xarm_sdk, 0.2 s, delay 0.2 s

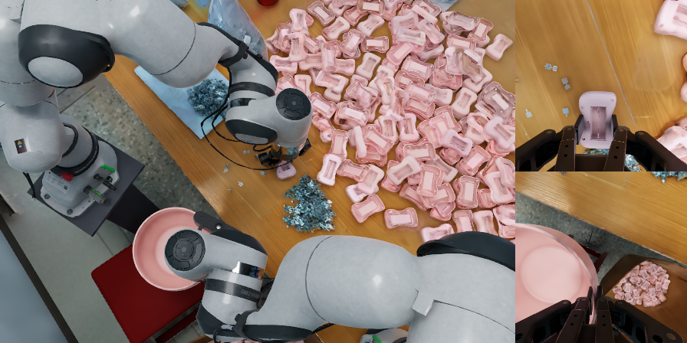R -56 27 83, 1 -1 -100, 8 -100 1, 8. L 283 20 45, 0 0 -100, 79 -61 0, 42. Camera -61 -114 1125, 25 16 -96, 53 -85 0
right.set_servo_cartesian([-56.2, 27.1, 83.2, 179.5, -0.7, 4.7])
right.set_gripper_position(76)
left.set_servo_cartesian([283.1, 19.7, 44.7, 179.9, -0.2, 52.4])
left.set_gripper_position(396)

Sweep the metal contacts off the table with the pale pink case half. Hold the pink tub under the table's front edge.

right.set_servo_cartesian([-74.9, 52.4, 9.5, 180.0, -0.1, -9.8])
right.set_gripper_position(4)
left.set_servo_cartesian([282.7, 20.4, 45.0, 179.9, -0.2, 52.5])
left.set_gripper_position(18)
